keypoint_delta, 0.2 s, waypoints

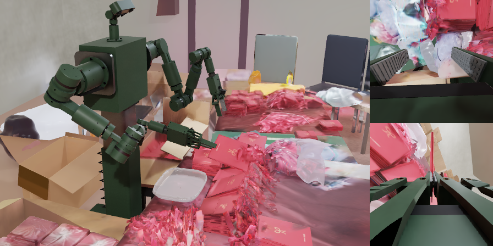R 123 731 1705, 92 21 -33, 3 -88 -48, 2. L 204 738 2167, 27 96 -11, -35 -1 -94, 85. Camera 918, 0 34 94, 100 0 0

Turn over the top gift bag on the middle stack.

R500488499501494502499505502
